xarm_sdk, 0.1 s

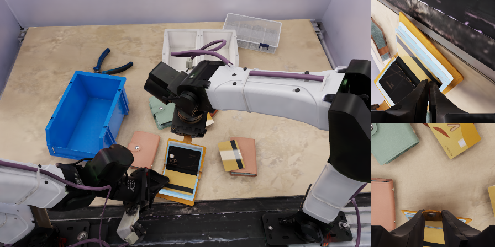R 232 -34 99, 43 -2 -90, -19 -98 -7, 20. L 123 32 26, 0 -75 -66, -2 66 -75, 0. Camera -119 -15 702, 53 -2 -85, -4 -100 0
right.set_servo_cartesian([232.1, -34.1, 98.9, -175.8, -25.0, -13.0])
right.set_gripper_position(204)
left.set_servo_cartesian([122.6, 31.7, 25.7, -131.2, -0.7, -179.0])
left.set_gripper_position(0)

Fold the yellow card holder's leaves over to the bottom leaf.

right.set_servo_cartesian([220.8, -30.4, 103.6, -174.0, -26.3, -13.8])
right.set_gripper_position(147)
left.set_servo_cartesian([124.0, 33.2, 24.0, -132.6, -0.6, -177.9])
